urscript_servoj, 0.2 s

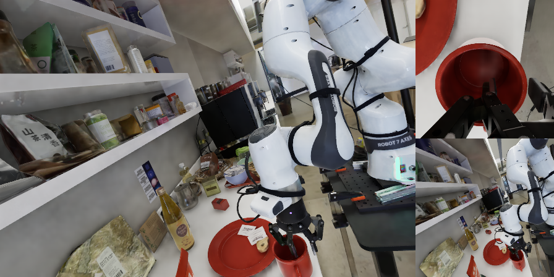R joints 37 18 7 -145 -8 162 -45, 322 325 68, 0 0 -100, -99 -10 0, 42. Camera 250 782 531, 40 -89 -19, -87 -31 -37
servoj([0.6420, 0.3111, 0.1199, -2.5280, -0.1317, 2.8307, -0.7857])
rq_move(133)

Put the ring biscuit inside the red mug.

servoj([0.6298, 0.2762, 0.1339, -2.5422, -0.1151, 2.8084, -0.8003])
